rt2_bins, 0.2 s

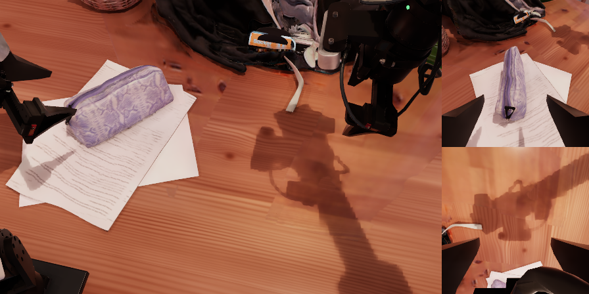R 313 -97 169, 0 16 -99, -100 2 0, 87. L 265 332 140, 56 -51 -65, -67 -74 0, 87. Camera -47 12 625, 49 11 -87, 21 -98 0

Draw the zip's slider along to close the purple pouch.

1 128 128 128 128 128 128 0 128 128 128 128 128 128 0
